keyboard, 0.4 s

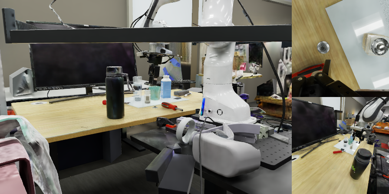R 35 163 1315, -13 99 -4, -20 1 98, 87. Camera 286, 0 18 98, 100 0 0

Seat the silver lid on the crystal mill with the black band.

> d7 f20 s36 i1 q5 l4
